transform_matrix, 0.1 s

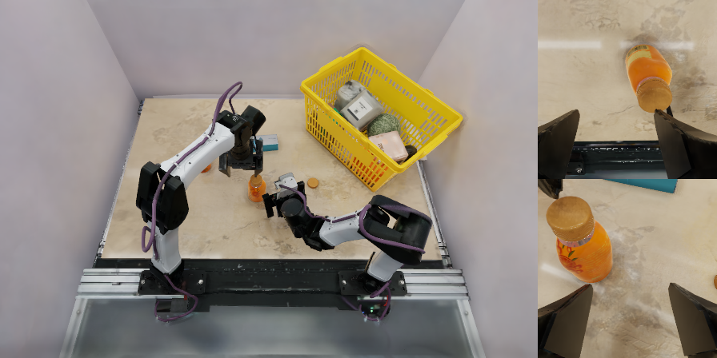R 272 -23 83, 88 35 -32, 38 -93 2, 78. L 319 98 149, 22 2 -98, 1 -100 -2, 79. Camera -160 13 972, 48 0 -88, 0 -100 0
right matrix: 0.285 0.379 0.881 0.272 0.141 -0.925 0.352 -0.023 0.948 0.024 -0.317 0.083; gripper: 0.078
left matrix: 0.976 0.005 0.216 0.319 0.001 -1.000 0.021 0.098 0.216 -0.020 -0.976 0.149; gripper: 0.079

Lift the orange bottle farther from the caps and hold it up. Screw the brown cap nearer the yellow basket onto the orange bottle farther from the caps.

right matrix: 0.503 0.473 0.723 0.279 0.286 -0.881 0.377 -0.040 0.815 0.017 -0.579 0.065
left matrix: 0.854 0.105 0.509 0.341 0.085 -0.994 0.063 0.123 0.512 -0.010 -0.859 0.153; gripper: 0.085
